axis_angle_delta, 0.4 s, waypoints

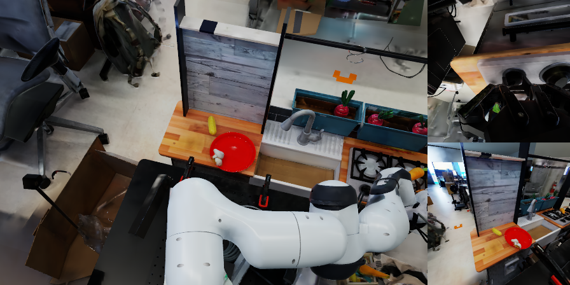R 510 -636 34, 50 -15 -85, 16 98 -8, 36. Camera -185 -96 1265, 50 15 -85, 29 -96 0

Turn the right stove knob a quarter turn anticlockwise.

rotation: -0.50 0.57 0.65 0.3; gripper: 5.1
